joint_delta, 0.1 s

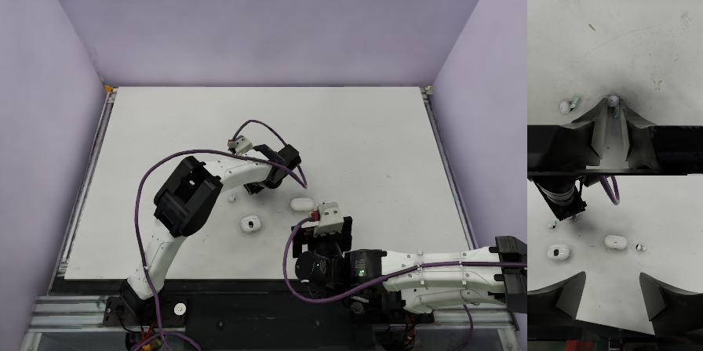R joints 81 58 29 -25 63 49, 168 -114 129, 92 15 -36, 17 -99 2, 80. L joints -47 130 96 -55 -44 -88, 368 57 19, 52 47 -72, 67 -74 0, 18. Camera -169 6 949, 52 0 -86, -1 -100 -1

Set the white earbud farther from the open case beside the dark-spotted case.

R500500500500500500501 L500500500500499500493
